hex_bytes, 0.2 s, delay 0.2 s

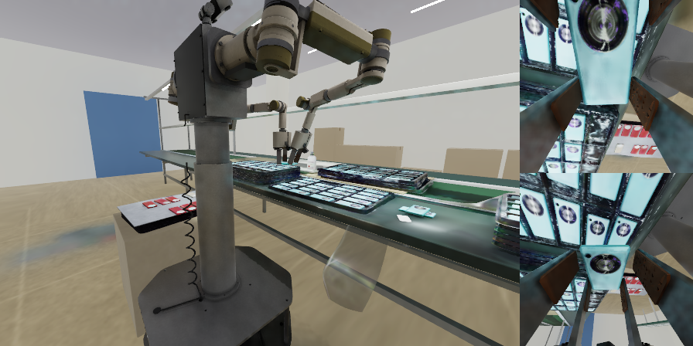R 183 131 1088, -29 94 19, -56 0 -83, 66. L 125 139 1129, 0 100 -1, -59 -1 -81, 55. Camera 283, 0 18 98, 100 0 0

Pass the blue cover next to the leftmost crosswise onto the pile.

80080080080080080073F80080080080080080067F
